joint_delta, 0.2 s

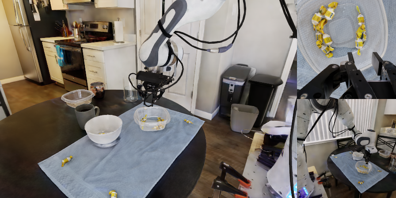R joints 0 23 -9 -121 17 149 43, 605 -93 108, 14 7 -99, 89 42 15, 34. Camera 130 571 502, 53 -74 -41, -82 -58 -1

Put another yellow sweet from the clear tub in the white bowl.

R501508499505501502500499
